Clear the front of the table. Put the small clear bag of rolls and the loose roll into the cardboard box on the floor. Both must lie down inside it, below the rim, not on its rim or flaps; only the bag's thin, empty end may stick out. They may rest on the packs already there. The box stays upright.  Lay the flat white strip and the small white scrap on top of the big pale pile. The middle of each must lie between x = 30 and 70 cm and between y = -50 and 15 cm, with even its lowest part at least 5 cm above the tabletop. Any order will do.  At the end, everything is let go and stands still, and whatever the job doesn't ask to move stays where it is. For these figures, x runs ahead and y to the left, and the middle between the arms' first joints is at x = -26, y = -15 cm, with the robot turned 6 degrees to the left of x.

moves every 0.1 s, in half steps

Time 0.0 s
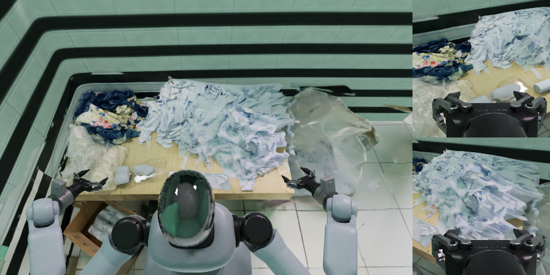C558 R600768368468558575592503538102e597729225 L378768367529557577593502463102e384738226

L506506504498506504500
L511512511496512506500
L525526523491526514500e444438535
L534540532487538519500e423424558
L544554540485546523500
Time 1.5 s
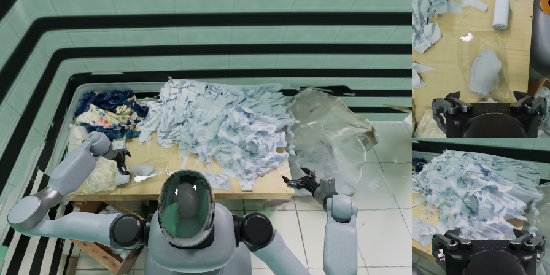C558 R600768368468558575592503538102e597729225 L403803392519598509511507401102e352716302

L523552519484524539500
L513542511489516527500
L510528507491510518500e521480563
L500516502495504510500e512482533
L500504502
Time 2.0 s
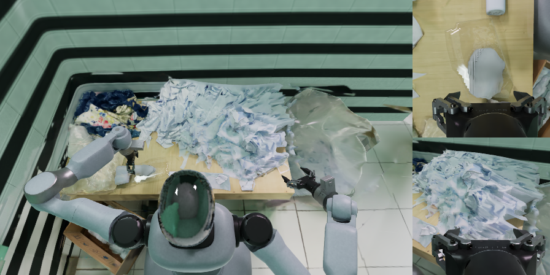C558 R600768368468558575592503538102e597729225 L406810394501600500499500400102e357714321

hold
hold
hold
L500510498
L500520498
L502546494
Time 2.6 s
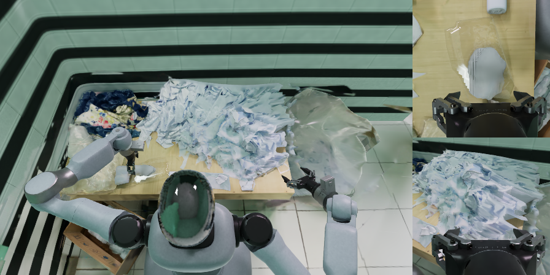C558 R600768368468558575592503538102e597729225 L405813394501600501499501400102e357714322

L502566494498498500500
L503570490
L500562492498498500500e507500518
L500546496e507494516
L496532496
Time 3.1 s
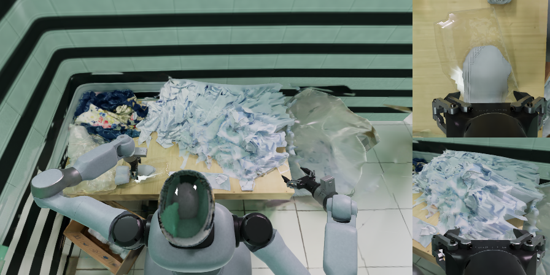C558 R600768368468558575592503538102e597729225 L406827393501600500501500400102e359716325

L498514500
L500506498
hold
hold
L502502498500500500460
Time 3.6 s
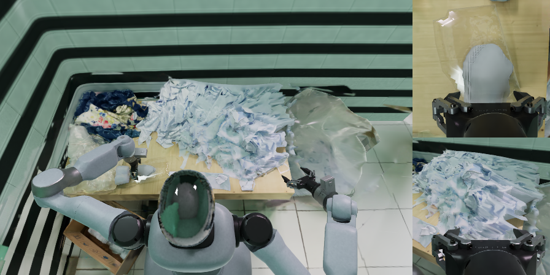C558 R600768368468558575592503538102e597729225 L406828393501600500501500400097e359716326

L502502498500500500460
L502500498500500500460
L502500500500500500460
L502500500500500500469
L502500500500500500475
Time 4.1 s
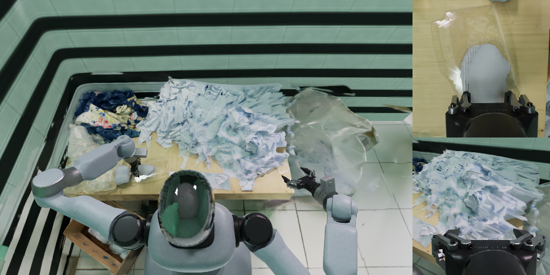C558 R600768368468558575592503538102e597729225 L406828393501600500501500400056e359716325

L500500500500500500475
L500500500500500500475
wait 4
L500488500
L500474500
L500438502
L498410504
